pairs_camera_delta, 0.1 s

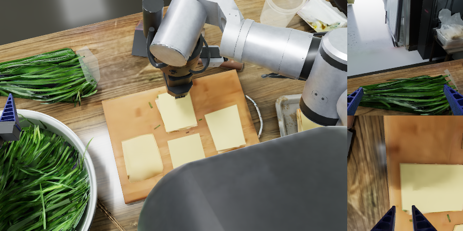R -5 -69 881, 0 26 97, 26 93 -25, 22. L -366 -31 703, -1 -85 53, 100 -4 -3, 103. Camera 900, 0 -26 -97

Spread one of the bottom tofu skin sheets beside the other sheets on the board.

R: position x=+9 y=+1 z=-6 rotation rx=-0.1 ry=+0.0 rz=+0.1 grip=-1
